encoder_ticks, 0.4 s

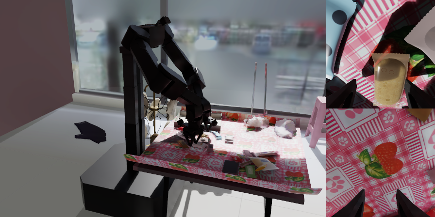R joints -59 46 104 -90 41 55 -13, 461 -289 97, -1 1 -100, 44 90 0, 42. L joints 35 -12 -84 72 49 30 -66, 458 22 24, 3 1 -100, -57 -82 -2, 65. Torso joints 100. Base. Camera 748 -1611 778, -30 89 -34, 95 32 0
1373,2572,3233,1020,2512,2670,1896,42,2443,1912,1097,2870,2610,2392,1295,65,100,0,0,2048

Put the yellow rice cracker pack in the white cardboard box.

1373,2572,3233,1020,2512,2670,1896,42,2440,1917,1095,2860,2613,2387,1298,51,100,0,0,2048
